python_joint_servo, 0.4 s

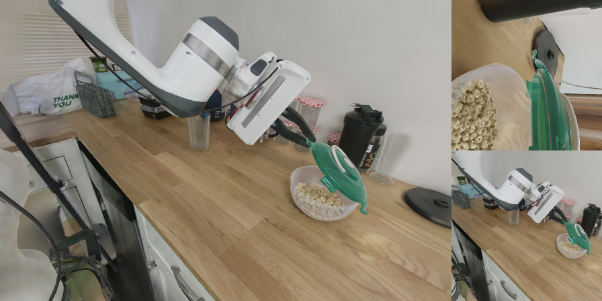R joints -20 -14 14 -138 -73 131 68, 522 -197 193, 30 -80 -53, 21 -49 85, 9. Camera 83 -343 394, 65 58 -49, 68 -74 3
arm.servo_j([-0.356, -0.242, 0.252, -2.407, -1.275, 2.281, 1.180])
arm.gripper.move(0.009)

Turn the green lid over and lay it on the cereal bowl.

arm.servo_j([-0.355, -0.132, 0.416, -2.515, -1.620, 2.031, 1.624])
arm.gripper.move(0.000)
